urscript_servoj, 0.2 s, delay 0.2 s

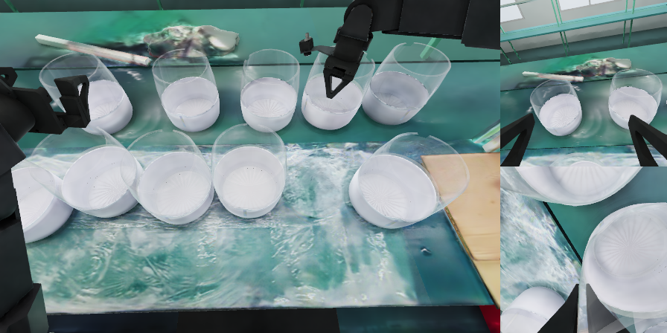R joints -86 24 115 -51 -101 37 70, 652 -179 137, -17 8 -98, 86 -47 -19, 7. L joints 0 -24 17 131 22 -1 -56, 508 334 297, 97 5 -22, 2 -99 -16, 99. Torso joints 77. Base. Camera 219 23 524, 50 0 -87, -1 -100 -1
servoj([-1.4991, 0.4109, 2.0104, -0.8952, -1.7572, 0.6511, 1.2176]) # right
rq_move(237) # right
servoj([-0.0015, -0.4269, 0.2886, 2.2800, 0.3766, -0.0236, -0.9848]) # left
rq_move(2) # left
set_torso([0.077])
set_base([0.000, 0.000, 0.0000])

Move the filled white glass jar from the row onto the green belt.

servoj([-1.4890, 0.4012, 2.0102, -0.8757, -1.7452, 0.6617, 1.2025]) # right
rq_move(255) # right
rq_move(1) # left
set_base([0.000, 0.000, -0.0004])
